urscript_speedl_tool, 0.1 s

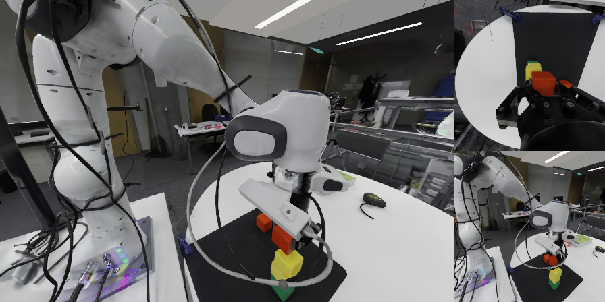R 139 342 260, 2 100 0, -54 1 84, 51. Camera 540, -1 37 93, 100 3 0

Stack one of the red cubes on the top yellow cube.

speedl(in_tool([-0.010, -0.021, 0.019, 0.00, 0.02, 0.01]), a=5)
rq_move(224)
